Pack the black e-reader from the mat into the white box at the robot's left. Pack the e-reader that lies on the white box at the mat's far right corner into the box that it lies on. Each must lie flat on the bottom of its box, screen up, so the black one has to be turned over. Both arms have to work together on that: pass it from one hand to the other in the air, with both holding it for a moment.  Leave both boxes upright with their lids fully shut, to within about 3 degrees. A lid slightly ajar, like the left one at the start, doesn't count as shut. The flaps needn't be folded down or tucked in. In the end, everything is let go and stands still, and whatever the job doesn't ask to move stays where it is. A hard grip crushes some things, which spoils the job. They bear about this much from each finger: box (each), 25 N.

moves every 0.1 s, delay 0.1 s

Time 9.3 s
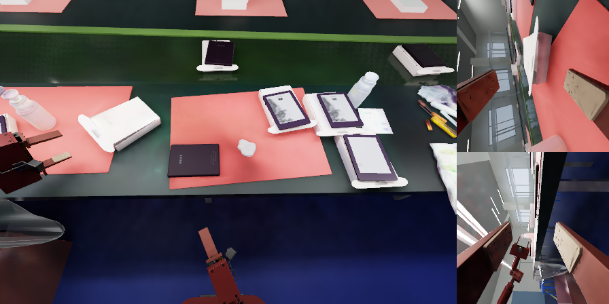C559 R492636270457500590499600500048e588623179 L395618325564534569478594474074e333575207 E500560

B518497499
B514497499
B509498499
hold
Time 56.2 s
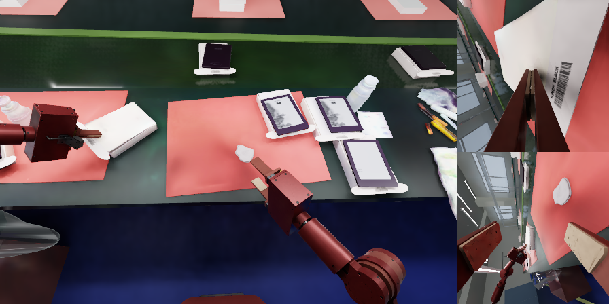C560 R519613302449528581514596476074e582621183 L405625336548571552452571449000e336546242 E500560

L500509500
L500505500
hold
L500485499
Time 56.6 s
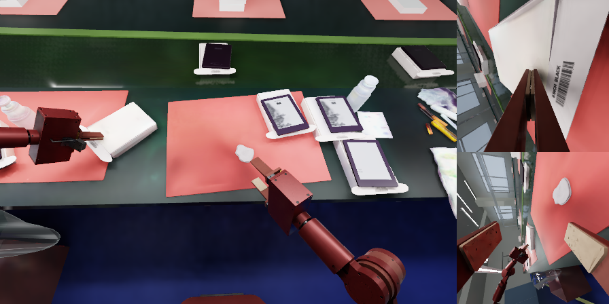C560 R519613302449528581514596476074e582621183 L405628336548570552452571449000e337547242 E500560

L500470498
L501457505
L502449511
L506449519
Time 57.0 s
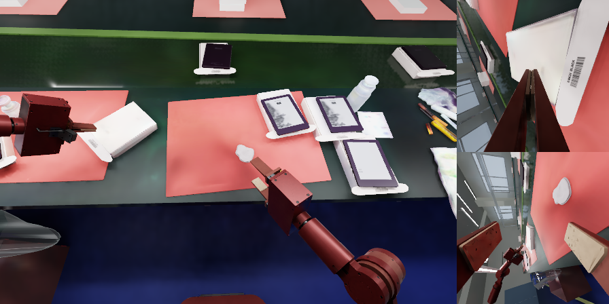C560 R519613302449528581514596476074e582621183 L405614337549571552452571448000e336540242 E500560

L508452525
L505473515
L502494503
hold
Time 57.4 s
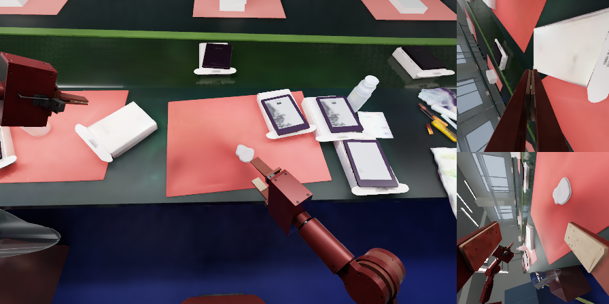C560 R519613302449528581514596476074e582621183 L407598344549570552452571449000e339532245 E500560

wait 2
B505499495
B510500489
B515500484
B518500483
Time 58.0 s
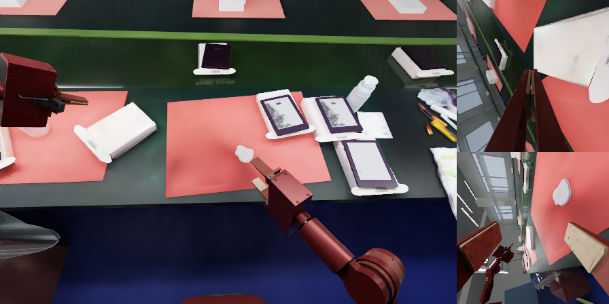C560 R520613303449528582514596476074e582621183 L408598345549570552452571449000e339532246 E500560

B519500481
B519500481
B518500480
B518500480
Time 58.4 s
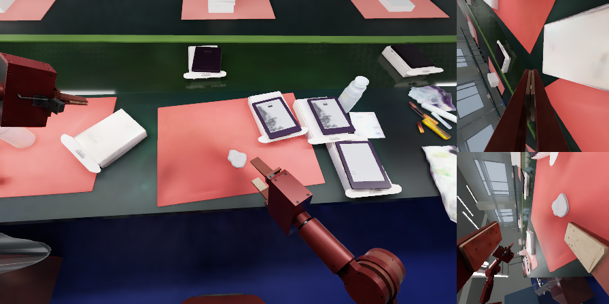C560 R515612300450528582514596476074e576620180 L403597343549570552452571449000e333531245 E500560

B518499480
B519499480
B519499481
B519499481
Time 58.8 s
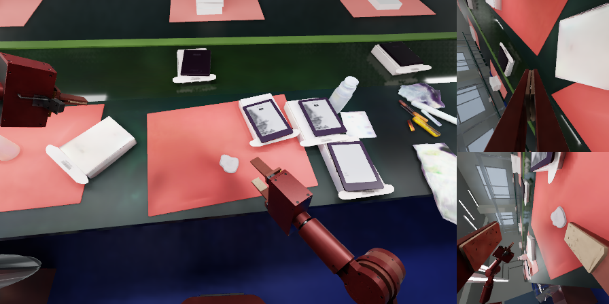C560 R520616307449528582514596476074e582624188 L408602350549570552452571449000e339536251 E500560

B519500480
B519500480
B519500480
B518499480
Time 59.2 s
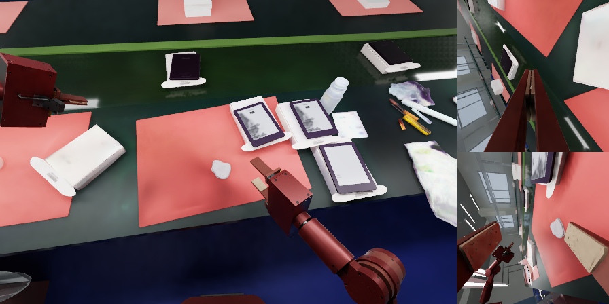C561 R522616301450528582514596476074e582624180 L410601344549570551451571449000e340535246 E500560

B518499481
B518499481
B519500480
B519500480
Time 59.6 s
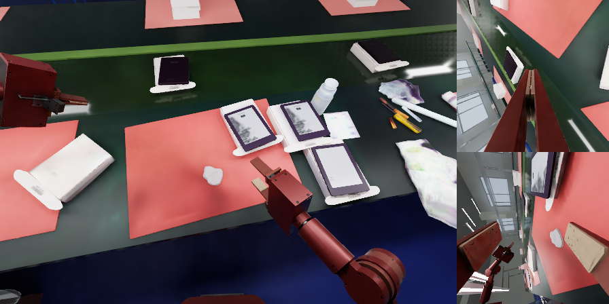C560 R520611303449528582514596476074e582619183 L407597345549570552452571449000e338531246 E500560

B519500480
B519500480
B519499481
B519499481
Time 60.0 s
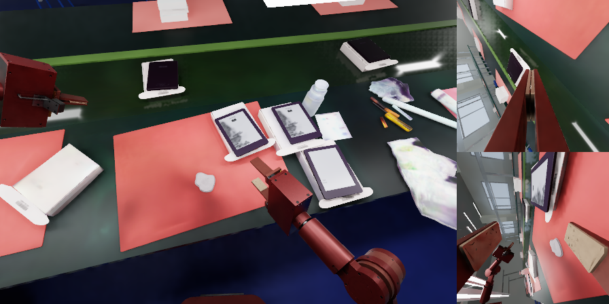C560 R520615303449528581514596476074e583623183 L408600345549570552452571449000e339534246 E500560

B519499481
B519500480
B518500480
B514500486
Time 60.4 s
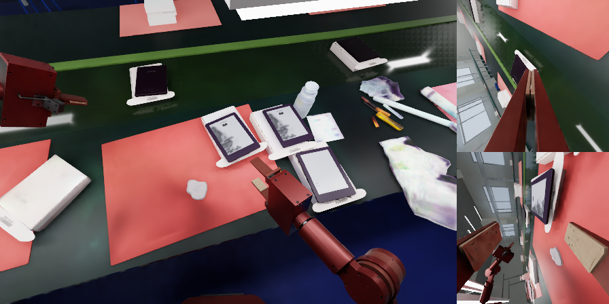C559 R520613301451528582514596476074e580621180 L408598345550570551451571450000e338532247 E500560

B509500491
hold
hold
hold
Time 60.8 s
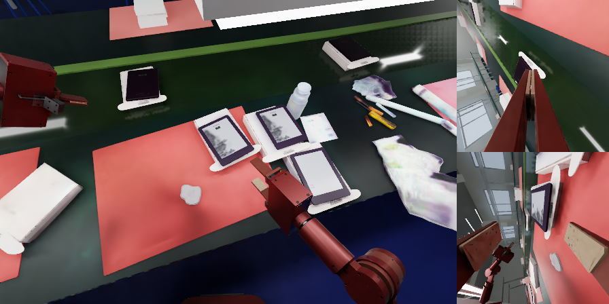C561 R523613305449528582514596476074e585621185 L411598348549570552452571449000e342532249 E500560

hold
hold
L504499501500499499500e502500502
L514498505499498496500e506500507
L527498509497496491500e511502513
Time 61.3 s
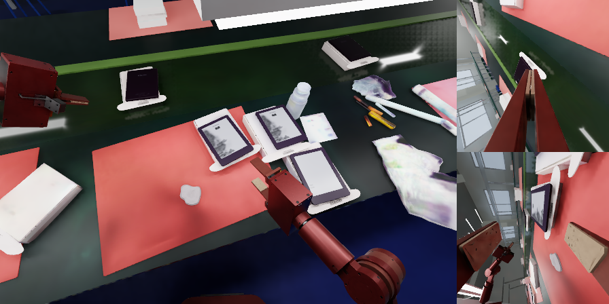C561 R523613305449528582514596476074e585621185 L412598348549570552454572448000e343532250 E500560

L538498513495492487500e517503518
L548498515493490484500e522504522
L555499517491489481500e527507525
L559501517489486480500e531509527
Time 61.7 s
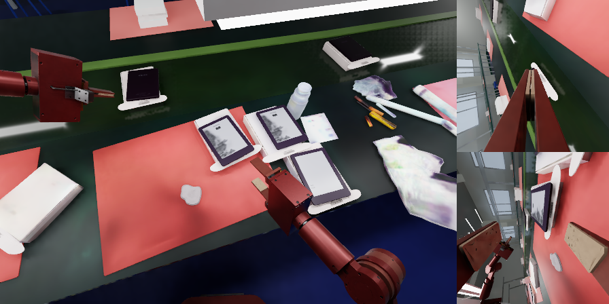C561 R523613305449528582514596476074e585621185 L430597354557562554477575438000e350534258 E500560

L562504517487484479500e536511527
L563509515486484478500e539513526
L562513512484482478500e542515524
L558518510481481480500e543516521
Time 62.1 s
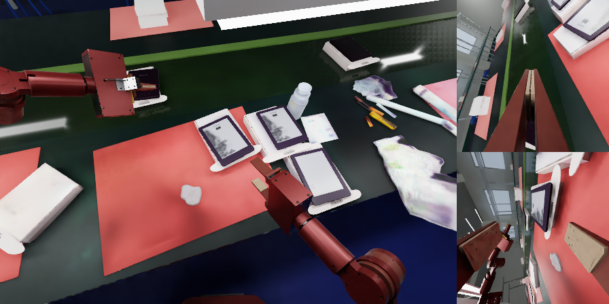C560 R523613305449528582514596476074e585621185 L456599363563552558519561423000e365539269 E500560

L555523505481481482500e544517518
L551526500482482484500e543518514
L545528496482483485500e540518510
L539529493483484487500e537518507
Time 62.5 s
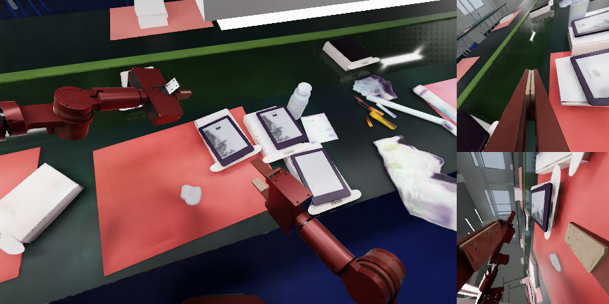C560 R523613305449528582514596476074e585621185 L479609365560552561556528422000e383545277 E500560

L533528490484485490500e533515504
L526523489487488493500e527512502
L519518491490491495500e520509501
L511511495495495497500e512505500
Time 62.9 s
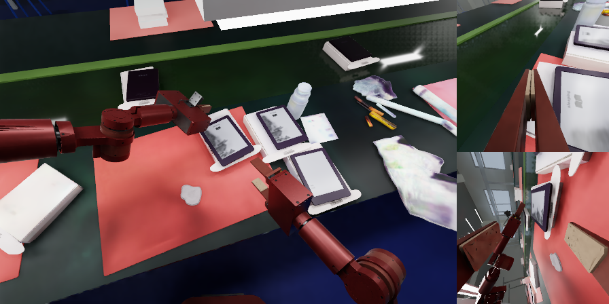C560 R523613305449528582514596476074e585621185 L491620362555557561573503432000e396551279 E500560

L503504498e503501500
hold
hold
hold
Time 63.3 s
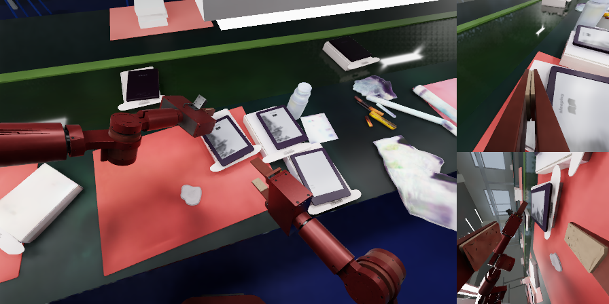C560 R523613305449528582514596476074e585621185 L493621361554557561575499434000e399552280 E500560

hold
L500501500
L500502500
L500502500
L500503500
L500503500
L500503500
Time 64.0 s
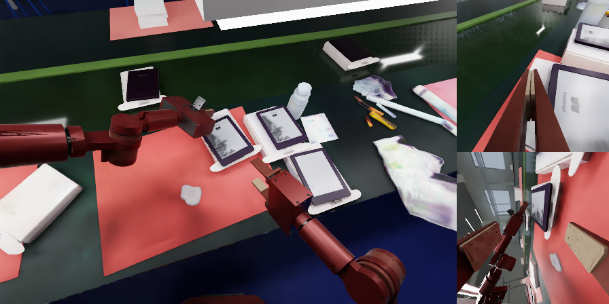C560 R523613305449528582514596476074e585621185 L493622361554557562575499434000e399553279 E500560

L500502500
L500502500
L501503500
L500503500
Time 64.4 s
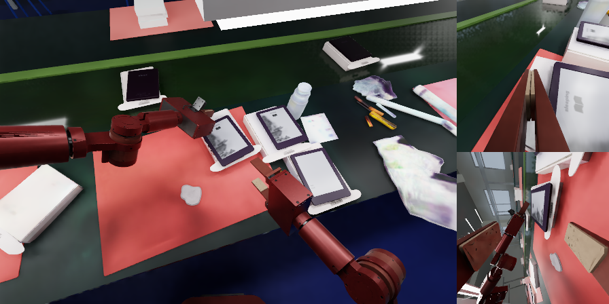C560 R523613305449528582514596476074e585621185 L493623361554557562576499435000e399554279 E500560

L500502499
L500502499
L500503500
L500503500
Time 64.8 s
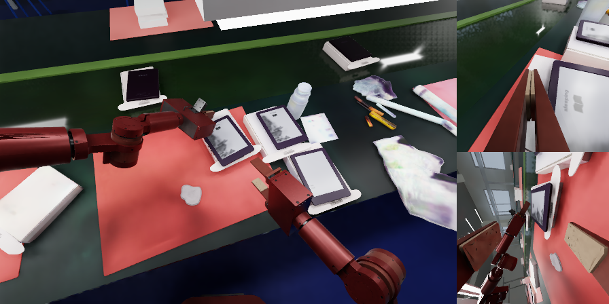C560 R523613305449528582514596476074e585621185 L493624361554557562576499434000e399555279 E500560

L500503500
L500503500
L500503500
L500502500
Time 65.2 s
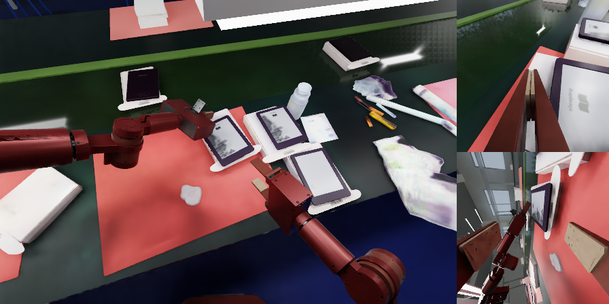C560 R523613305449528582514596476074e585621185 L493625361554557562576499435000e399556279 E500560

L500502500
L501503500
L501503499
L500503499
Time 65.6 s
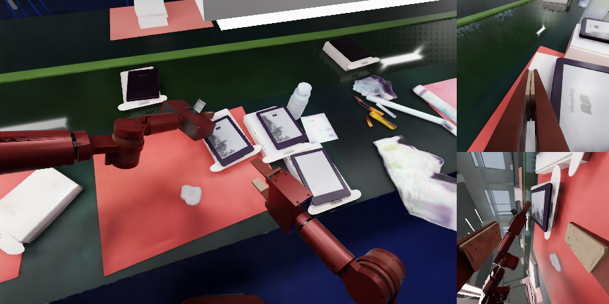C560 R523613305449528582514596476074e585621185 L493626362554557562576499435000e399557279 E500560

L500500500
L500500500
hold
hold
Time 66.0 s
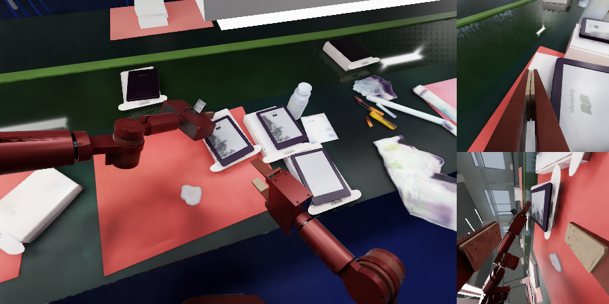C560 R523613305449528582514596476074e585621185 L493626362554557562576499434000e399557279 E500560

L501499498
L501497497
L503498495
L504499494
L504500493
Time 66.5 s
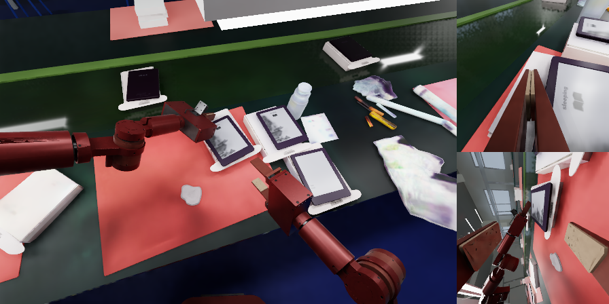C560 R523613305449528582514596476074e585621185 L494626360554557562576500435000e399557279 E500560

L505500492
L505500492
L505500492
L505500492
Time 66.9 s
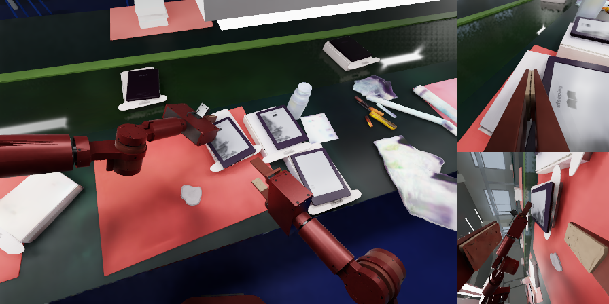C560 R523613305449528582514596476074e585621185 L495625357553557562576500435000e399557279 E500560

L504501492
L505501492
L505500492
L505500492
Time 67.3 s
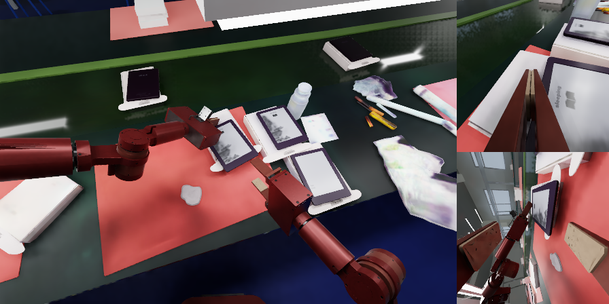C560 R523613305449528582514596476074e585621185 L497625354554557562576500435000e399558278 E500560

L505501492
L501490499500500500514
L497480505500500500505
L490476495504500502504
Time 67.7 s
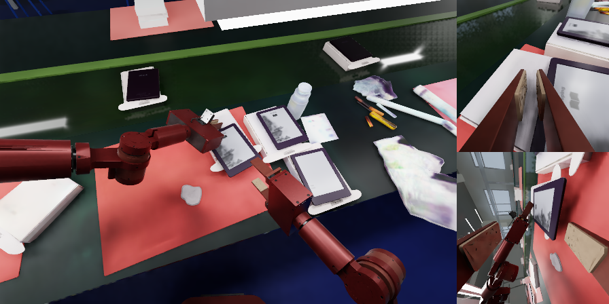C560 R523613305449528582514596476074e585621185 L499623352554557562576499435007e398556279 E500560

L484476484507500504509
L482478478507501505518
L480479476508501506515
L480479475509500506518
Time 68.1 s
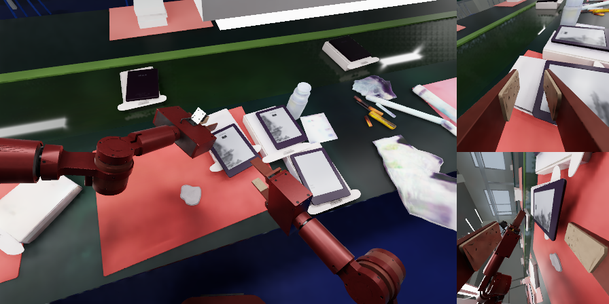C560 R523613305449528582514596476074e585621185 L493614344551555566575510434028e390550278 E500560

L481479475509500506515
L481479475509501506518
L480479474509501506515
L480479474508500506519
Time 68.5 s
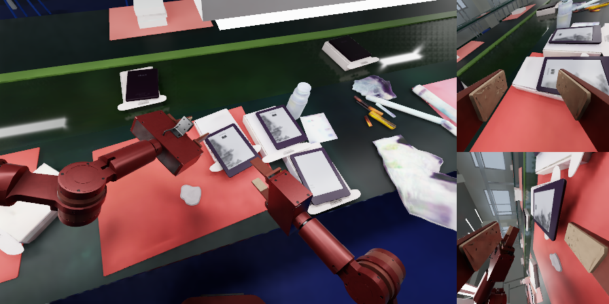C561 R523613305449528582514596476074e585621185 L485605332546551573572526436057e383546277 E500560

L481479475508500506516
L489488486515511519500
L497498498521520533500e508474504
L500500501522522536500e514471504
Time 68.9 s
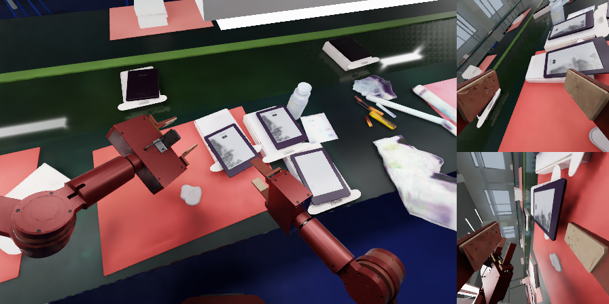C561 R523613305449528582514596476074e585621185 L478599324543547577554555436074e380539277 E500560

L501499500522522536500
L500498501522522536500
L501498501522523536500
L501497501513513520500
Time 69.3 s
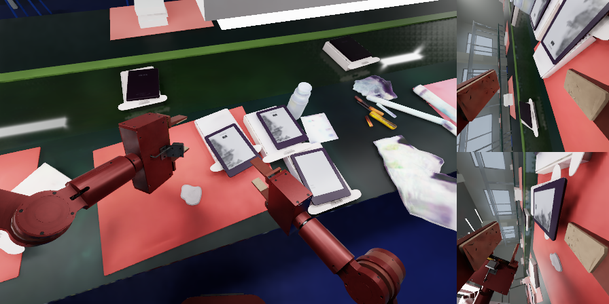C561 R523613305449528582514596476074e585621185 L478599324543547577490587452074e388526278 E500560

L500498501503502504500e501498500
Le497503500
hold
hold
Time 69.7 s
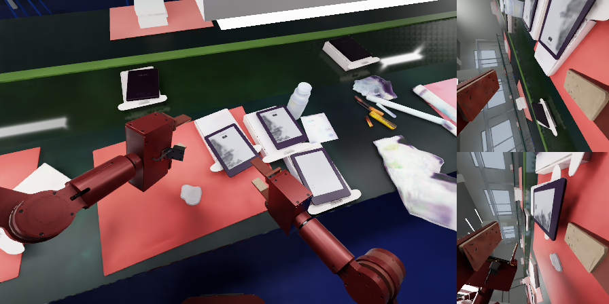C561 R523613305449528582514596476074e585621185 L479599324543546577477589460074e391521278 E500560

hold
R499504504
R497508507
R497509508
R497508508500500499500
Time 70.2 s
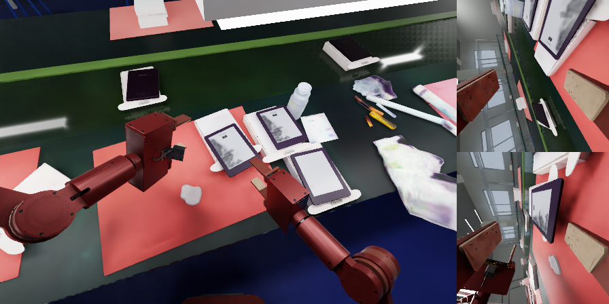C561 R522616307450528582514596475074e585621186 L479599324543546577477589460074e391521278 E500560

R496508508
R496508508
R497508508
R497508508
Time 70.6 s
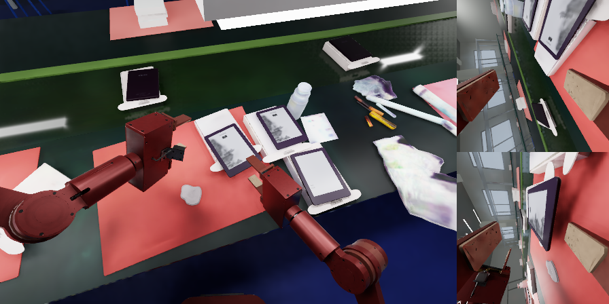C561 R521619310450529582515596475074e585622189 L479599324543546577477589460074e391521278 E500560

R496506508
R495505508
R495505508
R495503508
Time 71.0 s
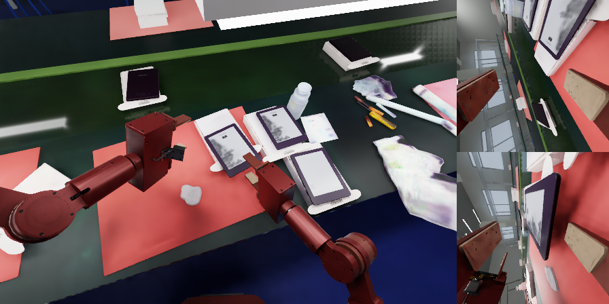C561 R519622314450529582515596475074e585622193 L479599324543546577477589460074e391521278 E500560

R495503509
R495503509
R495502508
R495502508
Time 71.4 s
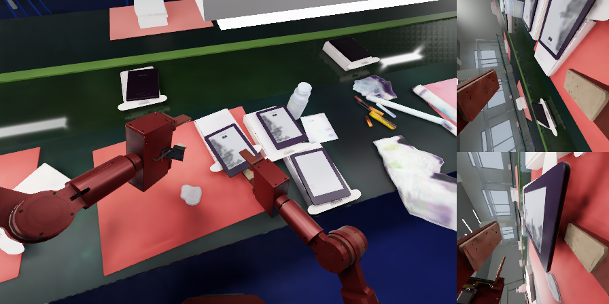C561 R517624317450529582515596475074e583622196 L479599324543546577477589460074e391521278 E500560

R497499505500501500482
R499495501500501500482
R500495500500500500476e502501503
R500495500500500500479e504501504
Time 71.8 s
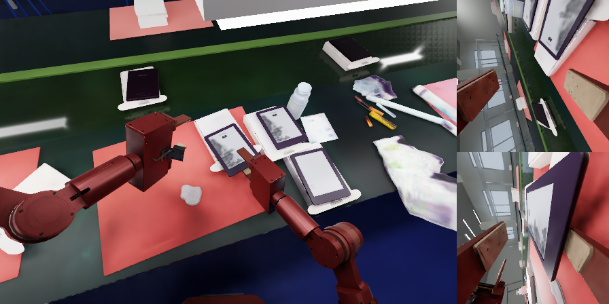C561 R516623319450529582515596475052e581622198 L479599324543546577477589460074e391521278 E500560

R500494500500500500475
R500494500500500500479
R500494500500500500474
R500495500500500500478
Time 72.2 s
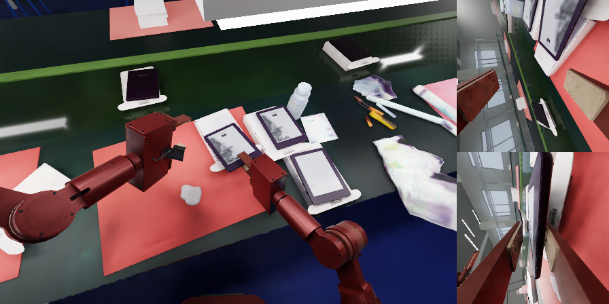C561 R516621319450529582515596475016e581622198 L479599324543546577477589460074e391521278 E500560

R500494500500500500492
R500495500500500500492
R502487499500500500493
R503479497
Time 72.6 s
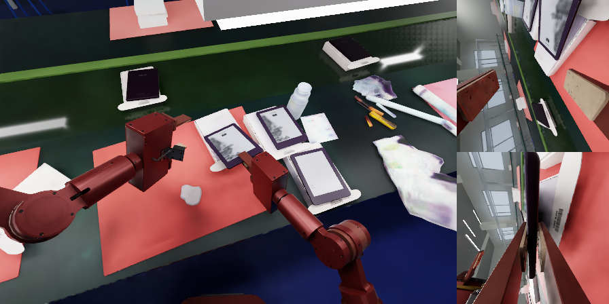C561 R516618319450529582515596475008e580622198 L479599324543546577477589460074e391521278 E500560

R515475501503506501493
R527473506506512502493e492497489
R533475507507515502493e491496487
R537475508508516501493
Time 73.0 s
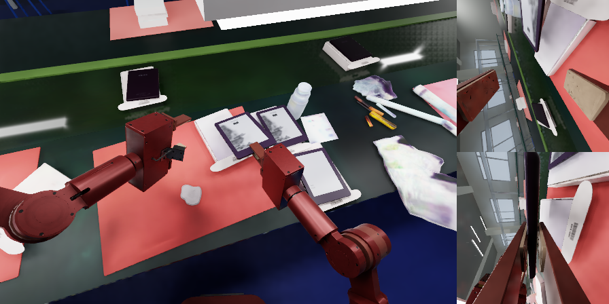C561 R524606321460523589510597479008e576620196 L479599324543546577477589460074e391521278 E500560

R538476509508516502493
R538477509507516502493
R538476508507516502493
R538475508508516502493e477488496
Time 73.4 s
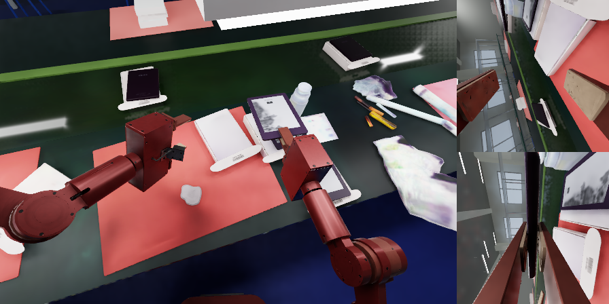C561 R541595325483511598504599489008e568617190 L479599324543546577477589460074e391521278 E500560

R521486505504509501493e489495500
R504497501
hold
hold
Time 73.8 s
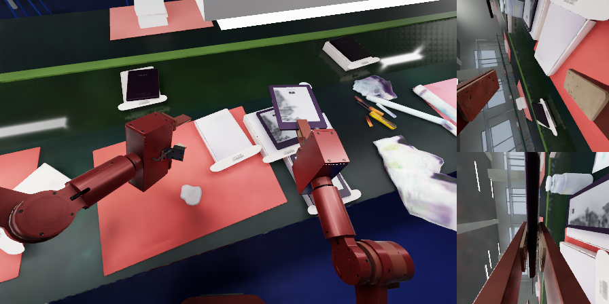C561 R548592327494507600501600493008e563614189 L479599324543546577477589460074e391522279 E500560

hold
L504501500e500504501
L513505499502502499500e505514503
L524511498503504499500e511526506
L534515496504504499500e517539506
L542518494505503498500e523551505
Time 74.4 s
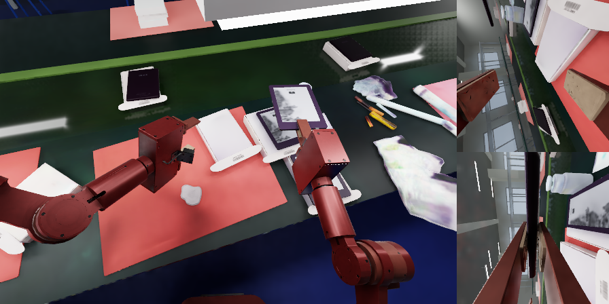C561 R548592327494507600501600493008e563614189 L486601324546543578477590464074e394530280 E500560

L546519490505503497500e526559501
L547519487505501496500e528564495
L543519486504498496500e530567488
L538520485502496496500e529566481
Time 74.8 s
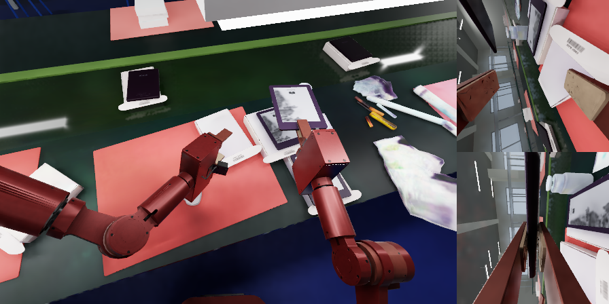C560 R548591327494507600501600493008e562614189 L505608321550534580480594473074e405555279 E500560

L531521485500494497500e528562475
L522521486499492498500e526556471
L515521487498491499500e523548470
L509519489497492500500e519537472
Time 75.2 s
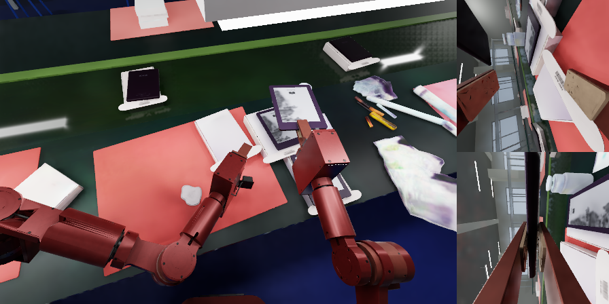C560 R548591327494507600501600493008e562614189 L517617316542531585486595472074e417579269 E500560

L505516491497494500500e513526478
L502510494498497500500e507515487
L501504497e502505495
hold
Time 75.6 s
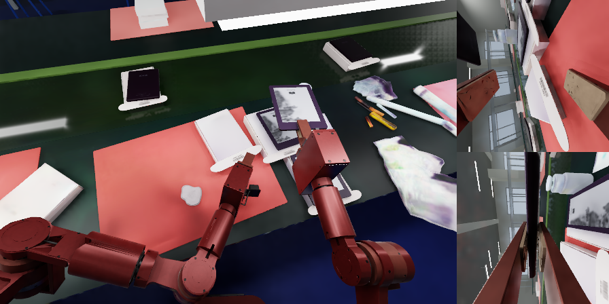C560 R548591327494507600501600493008e562614189 L519622313536534587488594468074e423590262 E500560

hold
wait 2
L500502505
L500504511
L500504512
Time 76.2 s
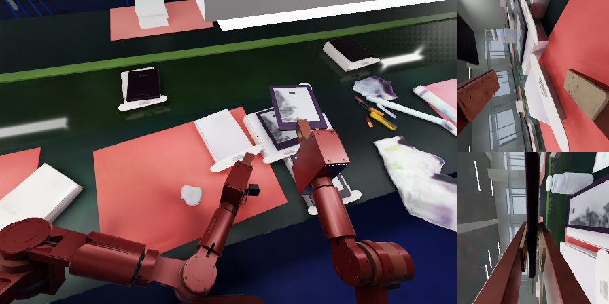C560 R548591327494507600501600493008e562614189 L520623314536534587488594468074e423590261 E500560

L501504512
L500504512
L498503511499499500500
L497502510
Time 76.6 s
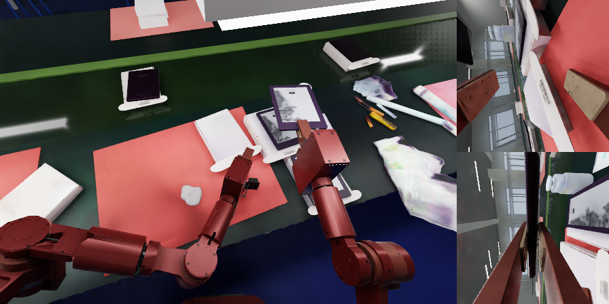C560 R548591327494507600501600493008e562614189 L520624319536534587488594468074e422589262 E500560

L496501509
L496501509
L496501509
L496501508
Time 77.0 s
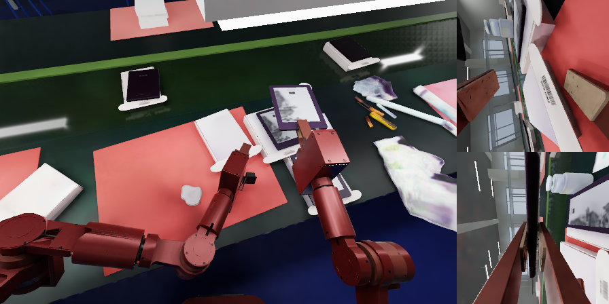C560 R548591327494507600501600493008e562614189 L518625323535535587488594467074e421588263 E500560

L495501508
L497493505
L499485502
L500481501
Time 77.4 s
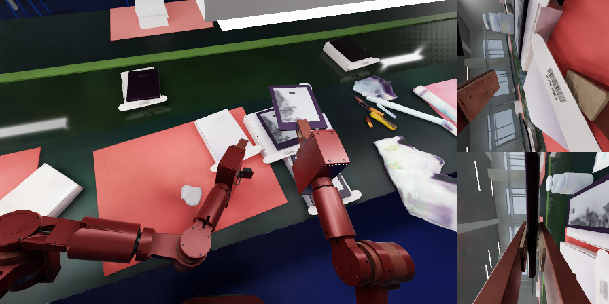C560 R548591327494507600501600493008e562614189 L516624326535535587488594467074e419587264 E500560

L500480501
L499477502
L499474503
L498474505
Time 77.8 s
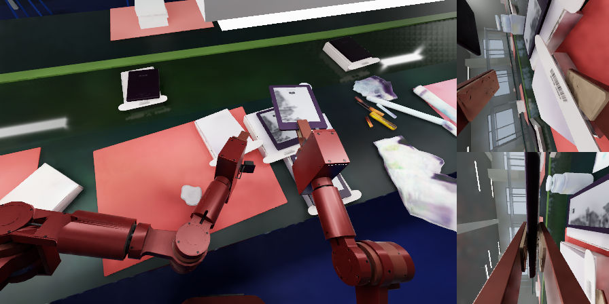C560 R548591327494507600501600493008e562614189 L516614326535535587488594467074e419583267 E500560

L497474506
L496474508
L495474509
L495475511
